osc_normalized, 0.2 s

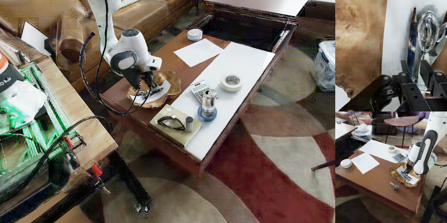R 472 28 49, 9 -1 -100, 12 99 0, 23. Camera 153 -603 725, 33 53 -78, 77 -63 -11

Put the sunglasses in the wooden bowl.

[-0.005, 0.000, 0.056, 0.000, 0.000, 0.000, 0.45]
